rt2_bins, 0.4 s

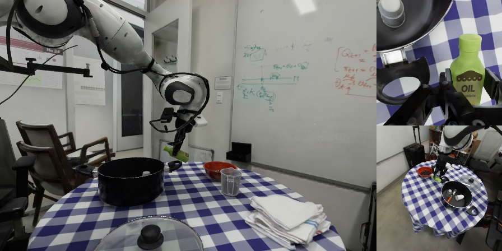R 714 181 142, -12 40 -91, 48 83 30, 39. Camera 360 -541 338, 50 86 -10, 87 -50 3

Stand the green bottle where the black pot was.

0 131 91 152 160 162 96 254
